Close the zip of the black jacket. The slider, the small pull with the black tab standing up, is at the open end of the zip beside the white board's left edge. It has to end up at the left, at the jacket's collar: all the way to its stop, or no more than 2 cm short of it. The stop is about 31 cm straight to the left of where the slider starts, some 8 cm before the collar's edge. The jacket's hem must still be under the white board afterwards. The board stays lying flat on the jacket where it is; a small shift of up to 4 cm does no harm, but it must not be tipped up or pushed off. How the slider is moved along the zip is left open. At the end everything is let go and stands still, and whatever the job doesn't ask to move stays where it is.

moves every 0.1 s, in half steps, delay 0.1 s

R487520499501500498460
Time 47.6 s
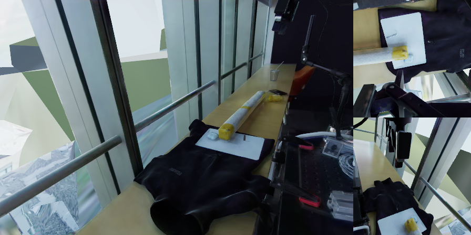C524 R585507410478597501436486424088e668427312

R475540497499498497460
R460564497500498496460
R447580500502498496465
R440588502502498496475
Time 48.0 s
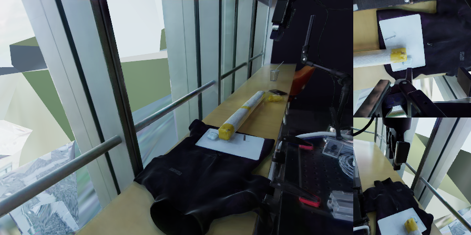C524 R581513409480598500438487423055e665426314

R451568502502500496485
R451566502501500498495
R449566501501500498500
R443574501
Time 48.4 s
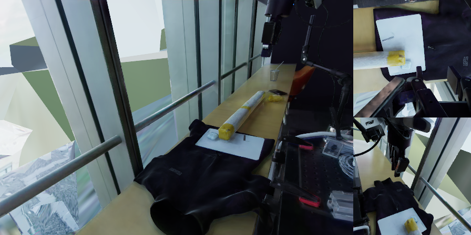C524 R575524409483599500439490422040e658425319

R452562500500500500500
R452566500500500500500
R449570501501500498500
R445576501
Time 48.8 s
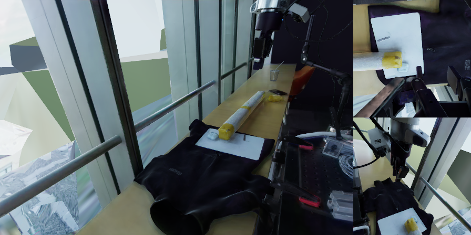C524 R569535408486599500440491421040e651425324

R451562502
R451566502501500498500
R448568503
R441574504501500498500
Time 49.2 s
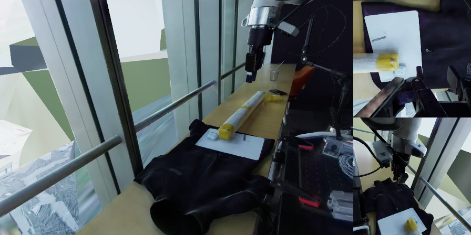C524 R563545407488599500441493420040e643426329

R448560508
R445564510501500498500
R442568511
R439576510501500498500
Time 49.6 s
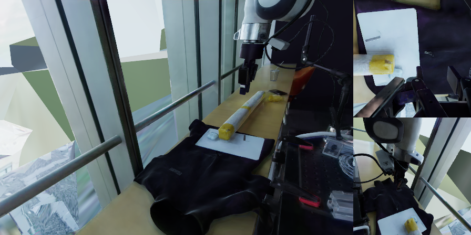C524 R558555406490600500442494419040e634428334

R446564509
R445568510501500498500
R442572511501500498500
R439578510
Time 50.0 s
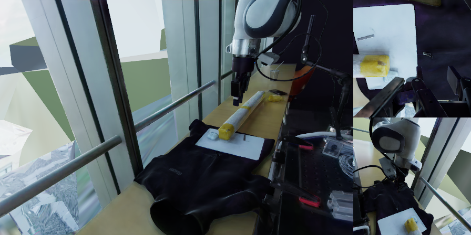C524 R552566406493600500443496418040e625432338

R448564509500500500500
R448570509501500498500
R445574510
R441582509501500498500
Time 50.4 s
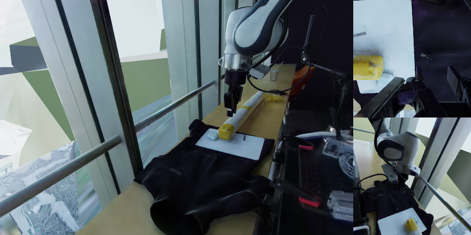C524 R547576406495600500445497417040e616437343

R448568509
R449572510501500498500
R449576510
R448582509502500501500
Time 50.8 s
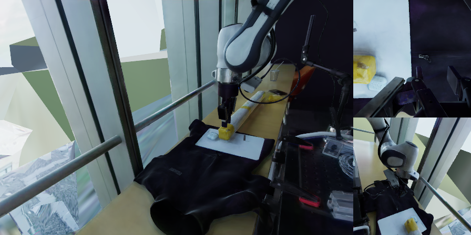C524 R542587405498600499446498416040e608444346

R452572509
R458568510500502500500
R465558510
R469550510502502501500
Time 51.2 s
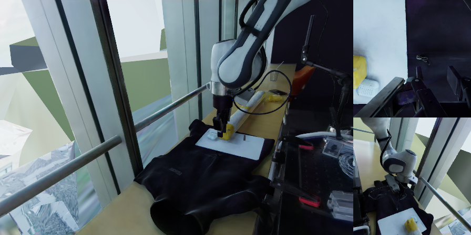C524 R538597405500600499447499415040e601450349

R472542509
R474536508
R475528506
R477524507501502503500
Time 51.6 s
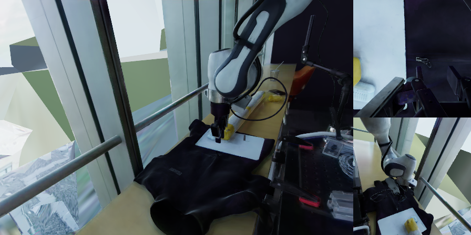C524 R536603405501600500447500415040e597455351

R477522507
R479520508
R480522506
R480516506
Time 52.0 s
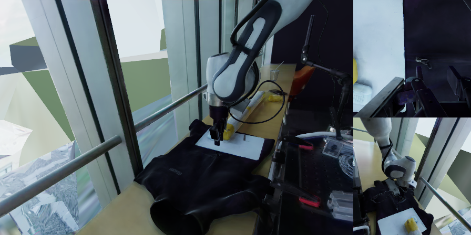C524 R536606405501600500448500415040e596457352

R482512505
R482506505
R484502506
R484500506
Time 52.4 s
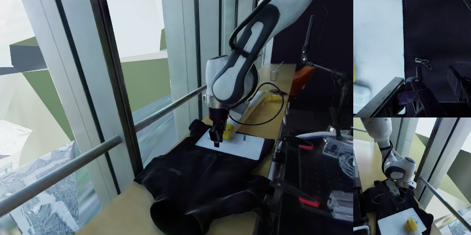C524 R535607406501600500448500415040e595458352

R485500504
R488502503
R493502501
R497502501
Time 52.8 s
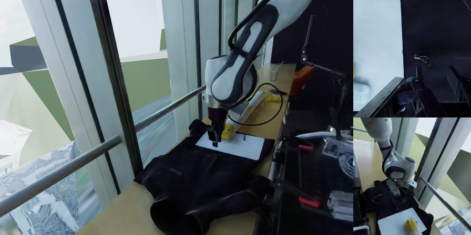C524 R533607406500600500447500415040e595459352

hold
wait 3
R499518502
R501536503
R500556504
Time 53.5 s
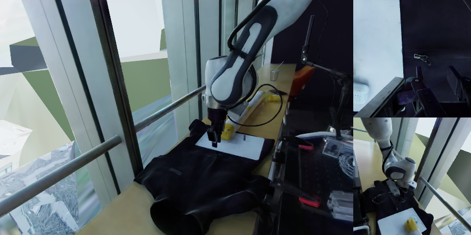C524 R533609406499600500446500416040e594460353

R500572504
R499566506
R497554507
R495532506500498500461
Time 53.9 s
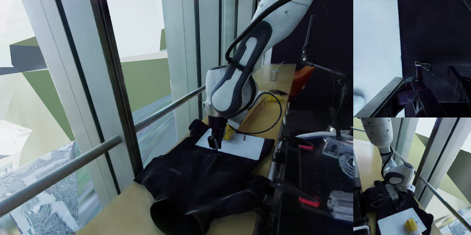C524 R534618406500600500446500416040e591465355

R493514506500498500461
R494502504500498500463
R497498503500498500474
R499498502498498499483
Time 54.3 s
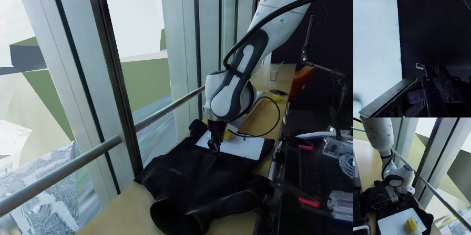C524 R533620407500600501446500416009e590468356

R500498500498498499491
R500498500498498499491
R500498500498498499491
hold
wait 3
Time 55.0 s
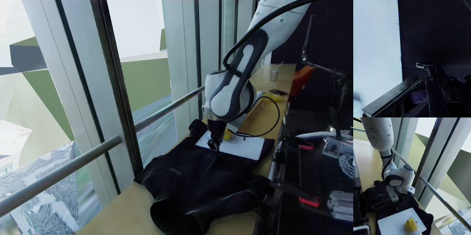C524 R533620407500600500447500415009e590468356

R492500488
R485500476
R471500452
R460500434
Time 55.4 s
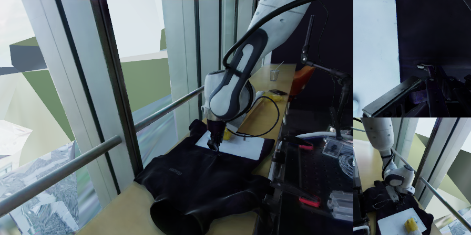C524 R532620405500600499448499415008e590468355

R451500419
R445500412
R456498428
R458498428
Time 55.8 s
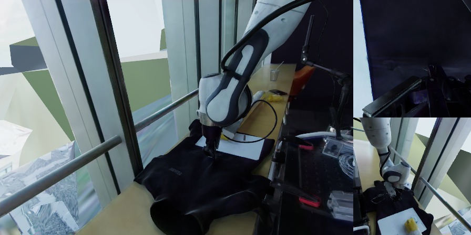C524 R524620393500600499449499414008e587468350

R457500430
R465500441
R461500434
R457502430
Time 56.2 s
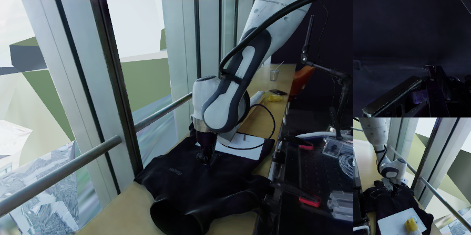C524 R518620383499600499449499414008e584468345

R463502440
R460502434
R459502431
R465502441503504499493
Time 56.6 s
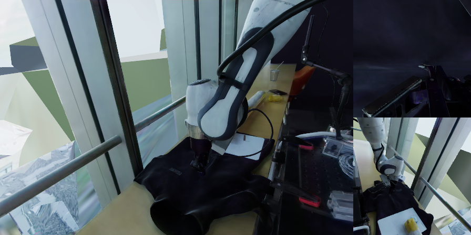C524 R512620373499600499449498414008e582469340

R461502434503504497493
R459502431503504497493
R465502441503506497493
R463502435503506497493
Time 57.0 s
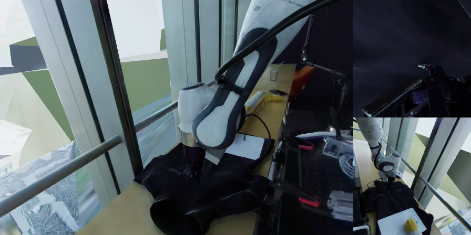C524 R505620363499600498449498414008e580470335

R462504433503506497493
R468504444503506497493
R470504445503506497493
R474504451503506497493
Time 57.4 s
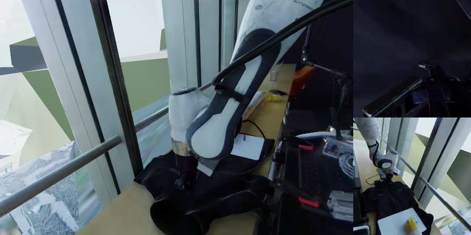C524 R499620353499600498449498414008e578472330

R476504456503504497493
R480504462506504496493
R488504473506504496493
R492504479506504496493
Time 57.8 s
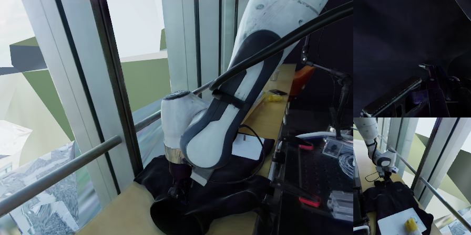C524 R495620346499600498449497414008e577474327

R494504484506504496493
R497504488506504496493
R497504488506504496493
R497504488506506496493
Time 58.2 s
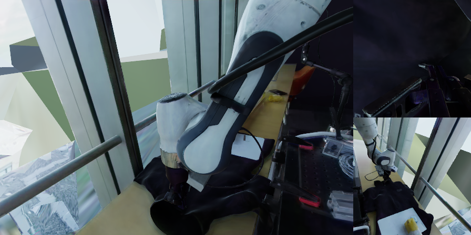C524 R493620343499600498449497414008e576475325

R497504488506506496493
R498502490506504496493
R502502496506504496493
R503502497505504498493
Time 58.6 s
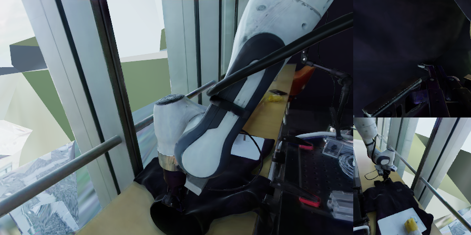C524 R492621342499600498449498414008e576475324

R503500497505504498493
R504498500505504498493
R505498498503504497493
R503500497
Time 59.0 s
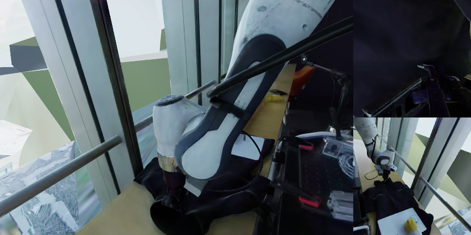C524 R492621342499600499448499415008e576476323

R503500497
R503500497
hold
hold
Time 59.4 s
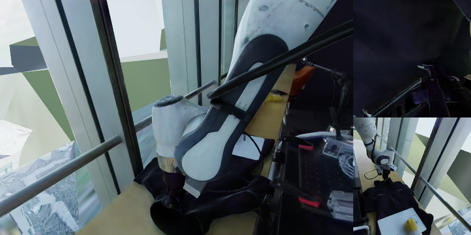C524 R492621342500600500447500415008e576476322

hold
hold
hold
hold
hold
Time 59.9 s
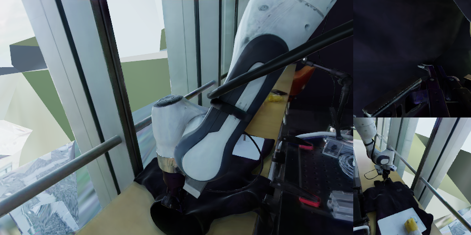C524 R492621342500600500447500415008e576476322

hold
hold
hold
hold
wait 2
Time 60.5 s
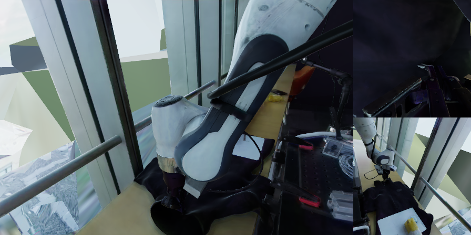C524 R492621342500600500447500415008e576476322

hold
R500500500500500500532
R500500500500500500532
R500500500500500500531
